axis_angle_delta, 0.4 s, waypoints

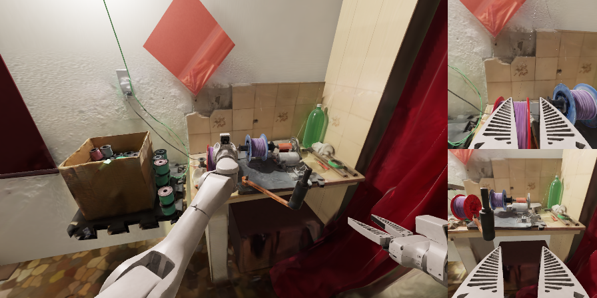R 297 -421 143, 93 15 -35, 16 -99 -1, 76. L 667 30 238, 99 4 -16, 4 -100 2, 50. Base. Camera -118 27 613, 89 0 -45, 0 -100 0

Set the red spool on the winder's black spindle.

right position: 0.0 0.0 0.0; gripper: 7.7
left position: 0.0 0.0 0.0; gripper: 5.0
base: 2.0 -0.1 -0.2
